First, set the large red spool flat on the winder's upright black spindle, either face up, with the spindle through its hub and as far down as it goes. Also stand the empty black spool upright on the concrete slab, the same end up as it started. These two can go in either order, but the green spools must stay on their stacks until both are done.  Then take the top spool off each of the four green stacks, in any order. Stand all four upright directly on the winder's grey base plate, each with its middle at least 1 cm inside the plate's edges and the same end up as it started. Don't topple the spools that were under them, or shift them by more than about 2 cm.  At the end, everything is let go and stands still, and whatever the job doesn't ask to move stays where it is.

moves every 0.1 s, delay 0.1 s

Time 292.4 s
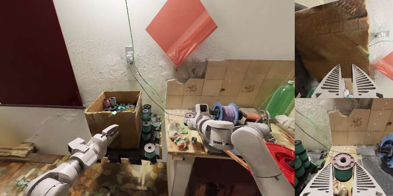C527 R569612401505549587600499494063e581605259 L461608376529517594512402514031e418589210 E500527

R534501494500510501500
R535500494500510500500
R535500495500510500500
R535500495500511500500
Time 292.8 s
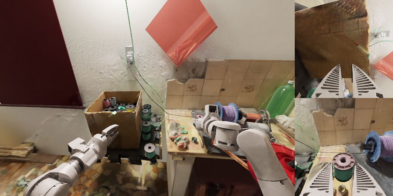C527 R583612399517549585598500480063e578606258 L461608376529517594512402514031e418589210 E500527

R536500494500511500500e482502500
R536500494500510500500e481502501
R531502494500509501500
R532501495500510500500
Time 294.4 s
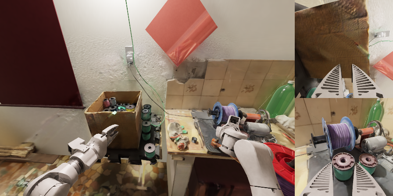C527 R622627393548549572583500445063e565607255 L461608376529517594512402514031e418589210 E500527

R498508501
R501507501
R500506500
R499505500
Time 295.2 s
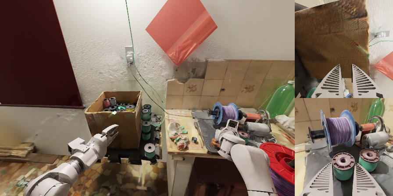C527 R622633392548550572583500444063e564607253 L461608376529517594512402514031e418589210 E500527

hold
hold
hold
hold
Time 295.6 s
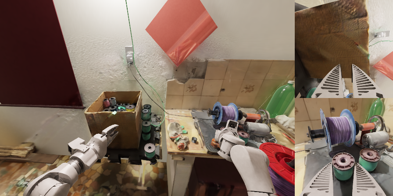C527 R622633392548549572583500444063e564607253 L461608376529517594512402514031e418589210 E500527

hold
hold
R499500500500501499514
R499500500500501500512
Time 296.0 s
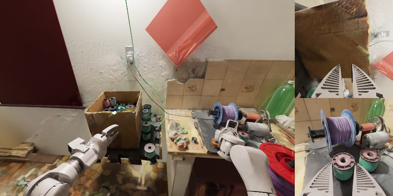C527 R622633393549549572583500444065e564607253 L461608376529517594512402514031e418589210 E500527

R500500500500500500507
hold
hold
hold
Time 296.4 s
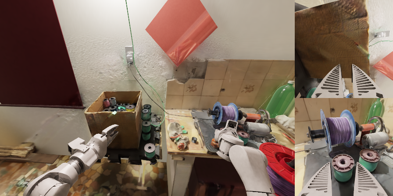C527 R622633393549549572583499444073e563607252 L461608376529517594512402514031e418589210 E500527

R497496498
R496491495
R493482491
R491475487
R492470487
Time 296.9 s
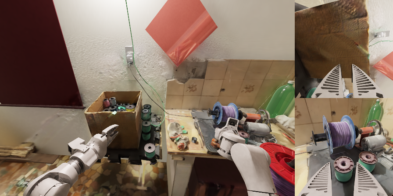C527 R620627390549549572583499444073e562607253 L461608376529517594512402514031e418589210 E500527

R492469489e483497510
R494475493e483497510
R496483496
R500491498
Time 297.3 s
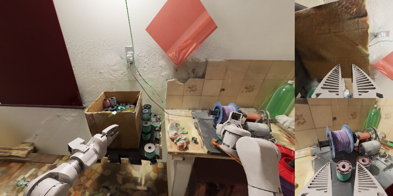C527 R617617387548549573583500445073e557606255 L461608376529517594512402514031e418589210 E500527

R502496498
R503499498
R502500499
R502500499
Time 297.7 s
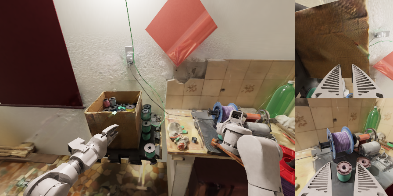C527 R617615386548549573583500445073e557606256 L461608376529517594512402514031e418589210 E500527

R502500499
R502500499
hold
R493500502500498500493
R485500504500494500493
R473501508500489500500
R465502510500486500500
R462502510500485500500
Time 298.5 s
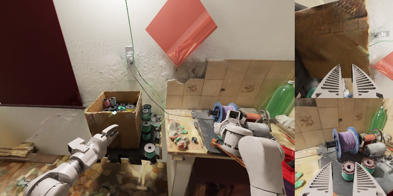C527 R611615389542549577588500453066e559606254 L461608376529517594512402514031e418589210 E500527

R463502510500486500500
R463503510499486500500
R463502509499485500500
R463501510500485500500e528500497
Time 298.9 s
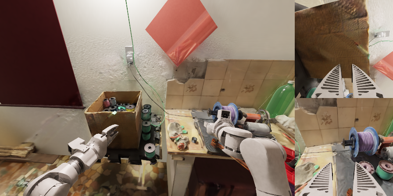C527 R596615393526549583596500471066e565607252 L461608376529517594512402514031e418589210 E500527

R463501510500485500500e530499498
R466502509500486500500
R464501510500486500500
R463499511500486500500
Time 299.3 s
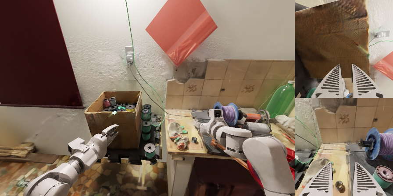C527 R582616396508549587600500491066e575607252 L461608376529517594512402514031e418589210 E500527

R464499511501486500500
R464499511501485501500e530493507
R464499511500485501500e531492511
R467498511501486499500
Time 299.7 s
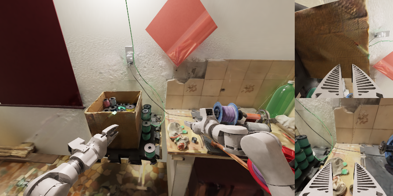C527 R567617401490549586599501511066e584605255 L461608376529517594512402514031e418589210 E500527

R465498511501486500500
R465498511500486500500
R466497511500486500500
R466496511501486500500
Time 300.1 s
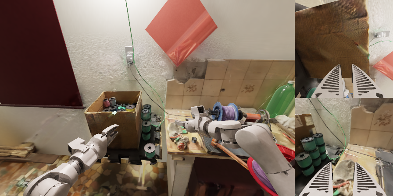C527 R553617404473550583595500531066e592601261 L461608376529517594512402514031e418589210 E500527

R466497511501487500500
R468497512501487500500
R469496513501487500500
R470495513501487500500
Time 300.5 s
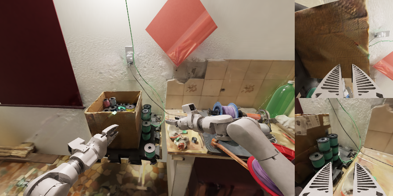C527 R538618408457550575587501549066e597597269 L461608376529517594512402514031e418589210 E500527

R469495513501487500500
R469495514502488500500
R472495514502490500500
R483494510501494500500
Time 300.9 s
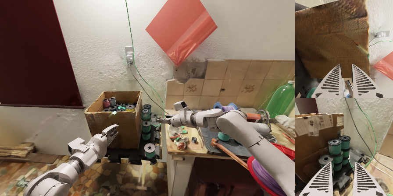C527 R524619412444550567577501564066e598593279 L461608376529517594512402514031e418589210 E500527

R485494508501495500500
R481498506501495500500
R482497506501495501500
R485497505501496501500
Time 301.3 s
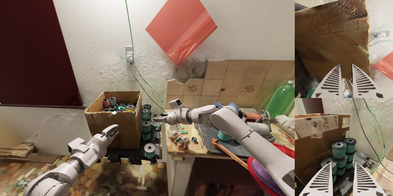C527 R518618415440549563572500569066e596591285 L461608376529517594512402514031e418589210 E500527

R490497504
R491498502500498500500
R491499502500497500500
R493499502
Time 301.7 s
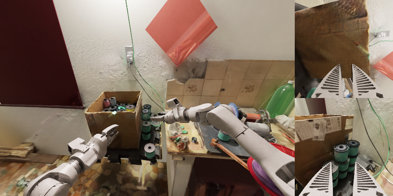C527 R514618416438549561570500572066e595590287 L461608376529517594512402514031e418589210 E500527

R493498502
R493499500500498501500
R493500501
R494500501
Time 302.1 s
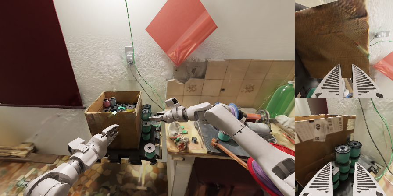C527 R512618417436549559568500573066e594590289 L461608376529517594512402514031e419589210 E500527

R494499500
R497499500
hold
hold
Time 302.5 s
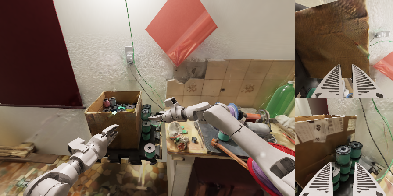C527 R511618417436549559568501573066e593589290 L461608376529517594512402514031e419589210 E500527

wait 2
R495501503
R491503507
R484503514
R480503519
R480500519
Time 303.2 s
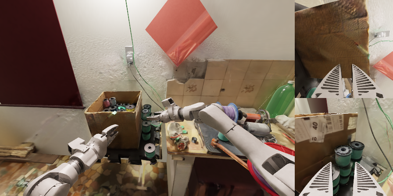C527 R507620421436549559568500573066e589589293 L461608376529517594512402514031e418589210 E500527

R481499517
R484499513
R486498510
R492498506
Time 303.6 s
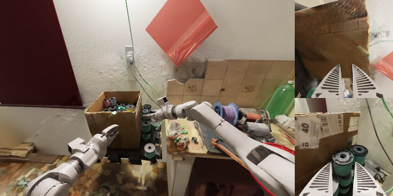C527 R500621427436549559568500573066e583587298 L461608376529517594512402514031e419589210 E500527

R497498502
hold
hold
R499500499500499500460
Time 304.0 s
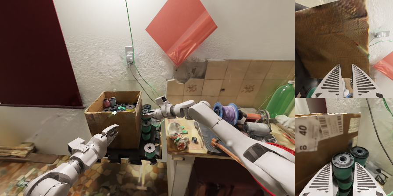C527 R499621428436549559568500573066e581587299 L461608376529517594512402514031e418589210 E500527

R499500499500499500460
R500500500500500500460
R500500500500500500460
R500500500500500500460
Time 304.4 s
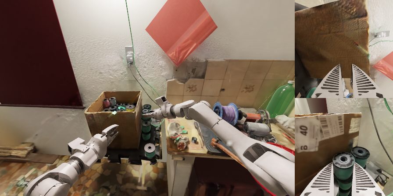C527 R498621428435549559567500574057e581586299 L461608376529517594512402514031e418589210 E500527

R501496499
R502491498
R506485495
R509481493
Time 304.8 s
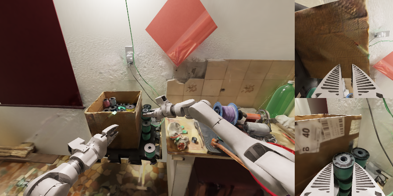C527 R499618428435549559567500574057e582586299 L461608377529517594512402514031e418589210 E500527

R508486492
R506492493
R503497495
R502500498
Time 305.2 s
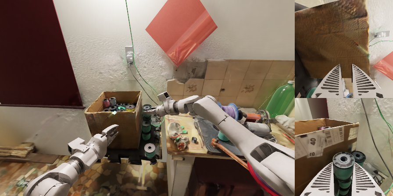C527 R502613426436549559567499574057e585586299 L461608377529517594512402514031e419589210 E500527

R501501498
hold
hold
hold
hold
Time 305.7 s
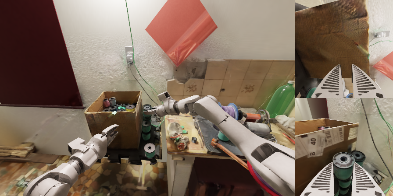C527 R502613425436549559567500574057e585586299 L461608377529517594512402514031e419589210 E500527

hold
hold
hold
R508500497500503500505
R515500494500506500500
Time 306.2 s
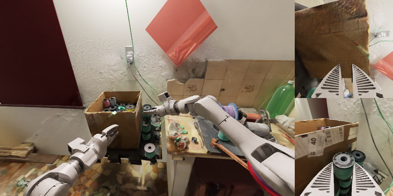C527 R503612425436549560568500573057e585586298 L461608377529517594512402514031e418589210 E500527

R523503487499510500500
R529505483499512500500
R530508480499512499500
R530508480499512499500
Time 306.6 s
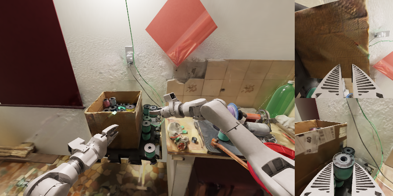C527 R514611422446548569579500562057e587592290 L461608377529517594512402514031e418589210 E500527

R529506481499512500500
R527506481499512501500
R527506481499513501500
R527505481499513500500
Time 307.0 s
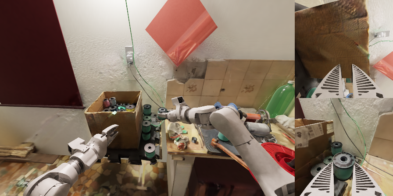C527 R529612416461548578589500545057e586598279 L461608377529517594512402514031e418589210 E500527

R527505481499512500500
R527504482499512501500
R527504482499512501500
R527503482499512501500e491507479
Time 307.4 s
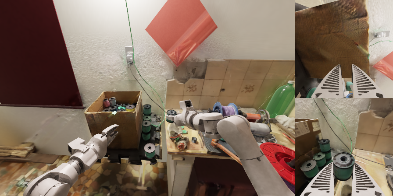C527 R542612410477549584596499527057e580603269 L461608377529517594512402514031e418589210 E500527

R529503483500513501500e492506480
R531502484500513500500
R529501484500513501500
R530501484500513501500
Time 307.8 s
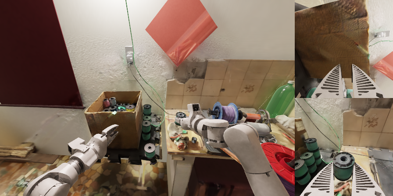C527 R555613403493549587600500509057e576605261 L461608377529517594512402514031e418589210 E500527

R532502484500513500500e490503485
R532502484499514500500e490502487
R531500485500514501500
R530499486501513501500
